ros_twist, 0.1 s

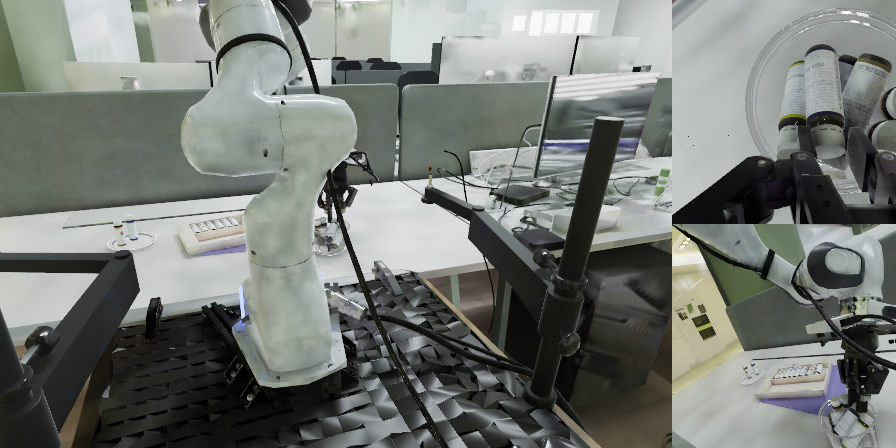R 447 -241 81, -46 15 -87, 61 77 -19, 21. Camera -618 106 525, 88 -29 -38, -31 -95 0

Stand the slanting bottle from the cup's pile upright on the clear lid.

twist: {linear: {x: 0.008, y: 0.006, z: 0.080}, angular: {x: 0.00, y: 0.00, z: 0.00}}
gripper: {position: 0.000}
